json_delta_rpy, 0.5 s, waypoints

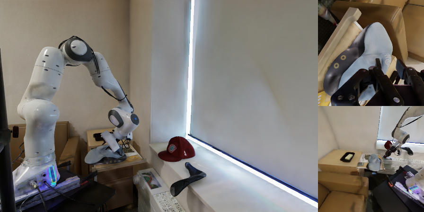R 381 -16 114, 8 76 -65, -12 65 75, 37. Camera -369 -801 521, 88 45 -12, 46 -89 2

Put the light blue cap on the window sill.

{"arm": {"position": {"x": -25.9, "y": 21.5, "z": -66.1}, "rotation": {"roll": 13.3, "pitch": -9.0, "yaw": -1.8}}}
